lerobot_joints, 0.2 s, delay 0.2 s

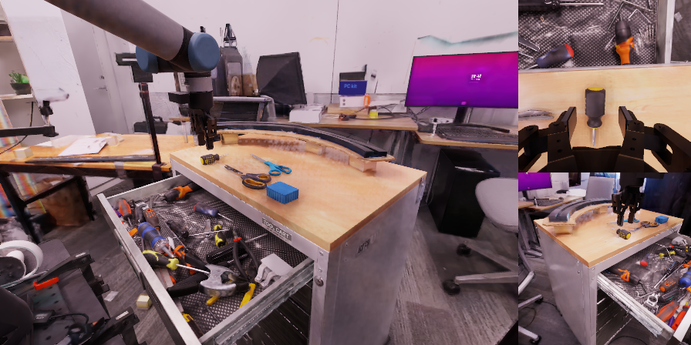R joints -170 -73 98 -114 -90 192, 547 232 71, 0 0 -100, 3 100 0, 48. Camera 188 -482 294, 58 72 -39, 77 -64 -3
{"j1.pos": -170.2, "j2.pos": -73.5, "j3.pos": 97.8, "j4.pos": -114.3, "j5.pos": -89.6, "j6.pos": 191.7, "grip.pos": 56}

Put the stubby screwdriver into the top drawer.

{"j1.pos": -170.4, "j2.pos": -70.4, "j3.pos": 100.6, "j4.pos": -119.8, "j5.pos": -89.9, "j6.pos": 193.5, "grip.pos": 56}
